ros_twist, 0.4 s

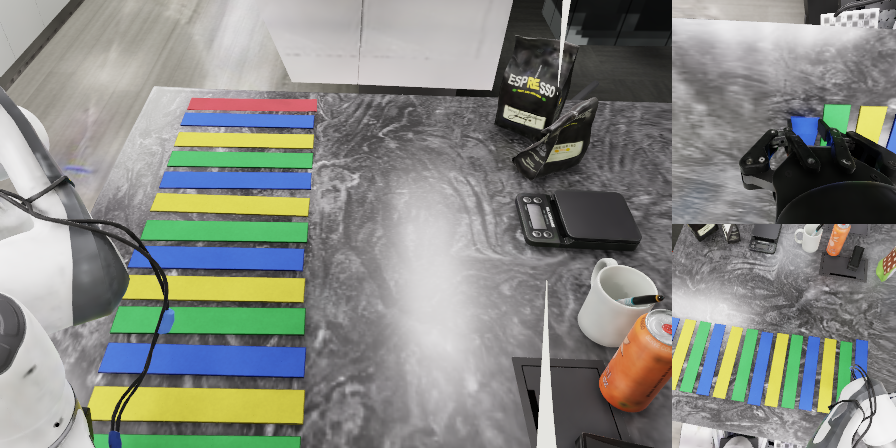R 213 -484 27, -10 4 -99, 14 99 3, 49. Camera 472 -766 711, 11 71 -70, 99 -14 1

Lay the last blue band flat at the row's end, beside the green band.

twist: {linear: {x: -0.021, y: 0.003, z: -0.010}, angular: {x: -0.02, y: 0.01, z: 0.00}}
gripper: {position: 0.010}
